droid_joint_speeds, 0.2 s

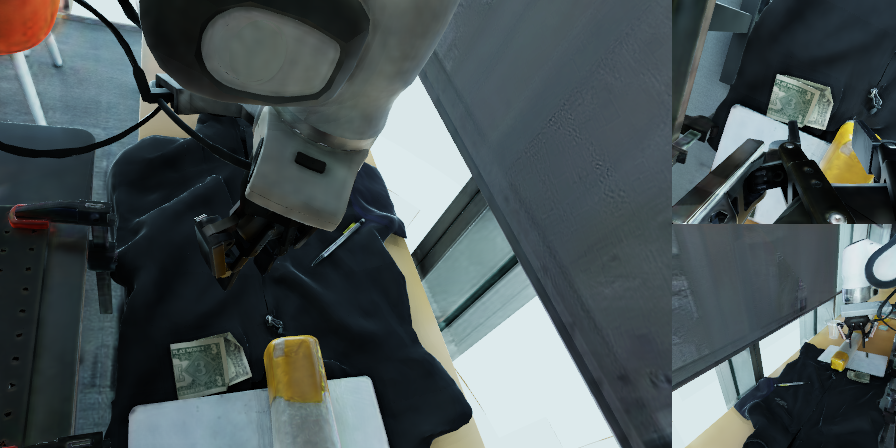R joints -5 16 7 -134 -6 143 71, 491 13 189, -11 -2 -99, 90 41 -10, 43. Camera 394 -242 589, 39 58 -72, 92 -21 32

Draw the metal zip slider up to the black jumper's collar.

[0.04, 0.31, -0.08, 0.12, 0.02, 0.31, 0.47, 0.52]
